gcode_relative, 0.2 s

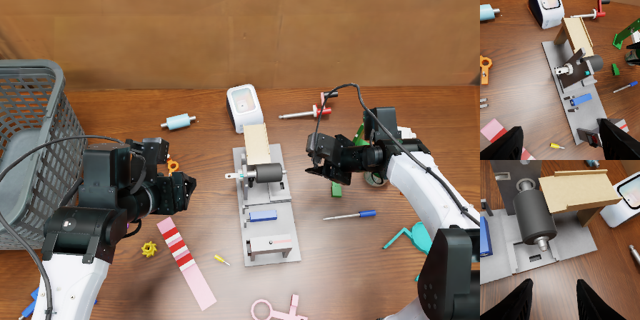R 398 -137 154, 32 65 -69, 95 -24 21, 37. L 294 159 275, 57 -41 -71, -19 -91 37, 60. Camera 20 36 866, 48 0 -88, -2 -100 -1

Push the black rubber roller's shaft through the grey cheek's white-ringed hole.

T1 G91 G1 X-0.7 Y5.9 Z-9.6 A-2.9 B-5.3 C5.1 S36.4
T2 G91 G1 X-15.2 Y6.0 Z-12.8 A-6.9 B1.7 C3.4 S59.3
